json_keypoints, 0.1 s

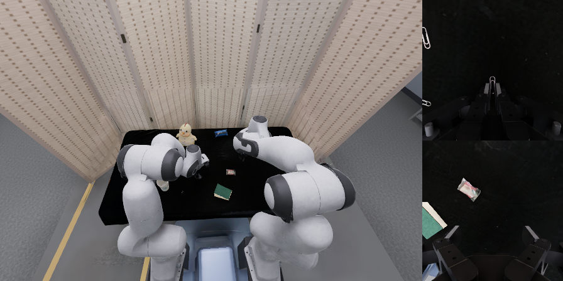R 479 -212 210, 0 0 -100, 53 -85 0, 85. L 442 119 20, 0 -1 -100, -85 -53 1, 7. Camera -120 33 1109, 63 -1 -78, -1 -100 1
{"right": {"points": [479.5, -212.5, 329.6, 451.3, -168.1, 209.6, 507.3, -256.9, 209.6]}, "left": {"points": [442.4, 119.9, 140.2, 430.5, 111.8, 20.3, 453.4, 126.0, 20.1]}}

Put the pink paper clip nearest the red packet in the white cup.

{"right": {"points": [479.3, -212.6, 329.6, 451.2, -168.2, 209.6, 507.2, -256.8, 209.5]}, "left": {"points": [436.0, 133.6, 175.7, 427.5, 126.9, 55.8, 443.9, 138.3, 55.6]}}
